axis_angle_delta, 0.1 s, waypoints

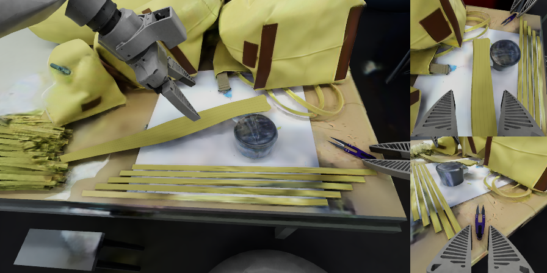R 514 -171 20, 43 65 -63, 83 -56 0, 36. L 601 258 120, 11 -41 -91, -97 -24 -1, 106. Camera 244 131 512, 53 17 -83, 12 -98 -13

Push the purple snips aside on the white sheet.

right position: 0.0 -0.1 -0.5; gripper: 3.6
left position: 0.0 -0.1 0.1; rotation: -0.78 0.09 -0.62 0.1; gripper: 10.5
